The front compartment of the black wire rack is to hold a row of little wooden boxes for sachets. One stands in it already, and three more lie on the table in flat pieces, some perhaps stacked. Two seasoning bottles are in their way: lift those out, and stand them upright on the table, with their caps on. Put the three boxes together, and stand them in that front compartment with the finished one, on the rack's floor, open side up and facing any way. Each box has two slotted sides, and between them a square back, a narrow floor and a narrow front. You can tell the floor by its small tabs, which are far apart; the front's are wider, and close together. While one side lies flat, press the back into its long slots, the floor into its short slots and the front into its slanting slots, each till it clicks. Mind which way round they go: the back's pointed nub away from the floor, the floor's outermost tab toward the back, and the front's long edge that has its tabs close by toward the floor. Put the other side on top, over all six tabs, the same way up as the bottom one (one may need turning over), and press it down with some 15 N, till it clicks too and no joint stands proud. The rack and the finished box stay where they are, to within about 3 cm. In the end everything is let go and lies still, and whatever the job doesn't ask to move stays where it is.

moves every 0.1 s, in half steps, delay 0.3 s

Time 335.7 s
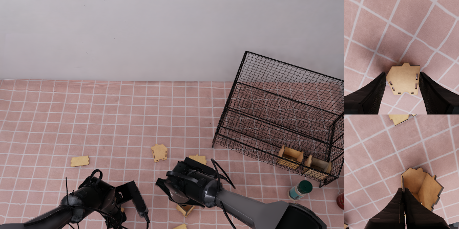C562 R509723300500600500591500457002 L461729292500600499545500411051

R500496502 L502488502
L502488502
L502490502
L502494502
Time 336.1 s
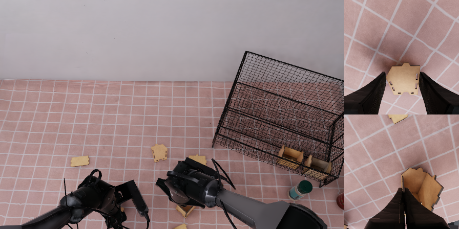C562 R509722300499600500590501457002 L461729292500600499546500411051

hold
hold
hold
R500502502
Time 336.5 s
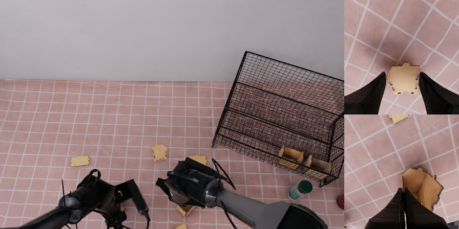C562 R509722300499600500590501457002 L461728292500600500546500411051

R500504502
R500506502
R500506502
R500506502500500500514
R500506502500500500510
R500506500500500500506
R498506500
R498506500
R500504500
